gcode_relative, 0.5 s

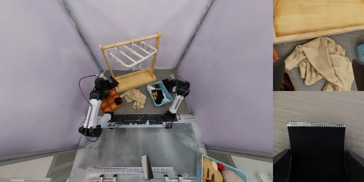R 489 -382 25, 91 28 -30, 29 -96 -2, 72. L 272 245 298, 86 -18 -49, 9 -88 48, 88. Camera -188 4 950, 50 2 -86, -1 -100 -3

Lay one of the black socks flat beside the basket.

T1 G91 G1 X-4.4 Y-0.4 Z0.2 A-0.1 B0.3 C0.2 S66.5
